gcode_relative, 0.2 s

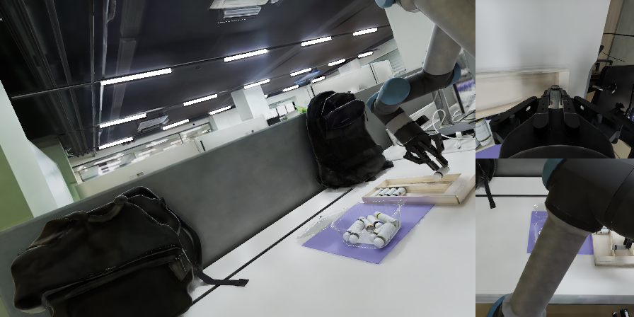R 455 -324 81, -44 8 -90, -90 -3 44, 18. Camera 71 598 381, 86 -51 -5, -49 -79 -37

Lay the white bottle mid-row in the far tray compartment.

G91 G1 X0.1 Y-7.5 Z-3.2 A1.3 B0.3 C-0.3 S0.0
